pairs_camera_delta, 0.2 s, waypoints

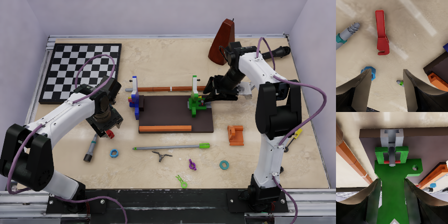R 153 -60 1031, -30 49 82, 2 86 -51, 35. L -209 64 974, -14 30 94, 74 -60 30, 46. Camera 957, -1 -48 -88

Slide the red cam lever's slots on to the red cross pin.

R: position x=+0 y=+0 z=+0 grip=-1 | L: position x=-8 y=-3 z=+1 rotation rx=+0.5 ry=-1.9 rz=-0.2 grip=+1
